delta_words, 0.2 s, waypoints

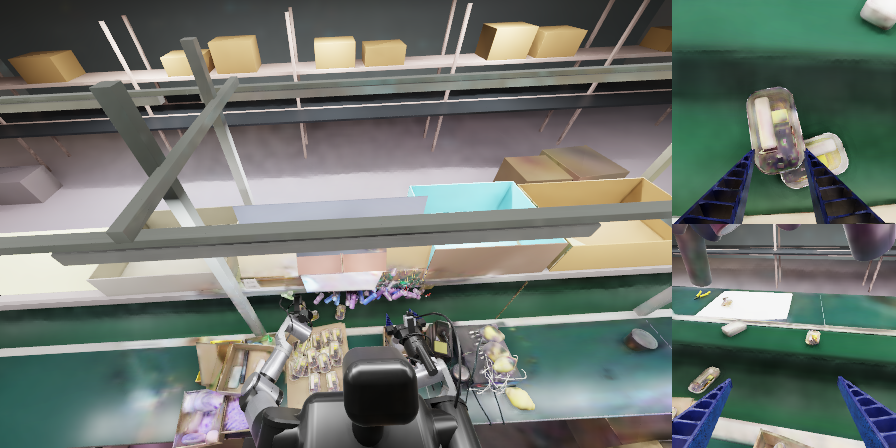R 242 1102 525, -20 26 95, 98 -1 21, 103. L -222 1289 624, -7 75 65, 99 0 10, 50. Camera 1337, -2 71 70, 100 3 0

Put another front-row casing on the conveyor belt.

L left 5 down 21 away 29 ccw 1 close 17
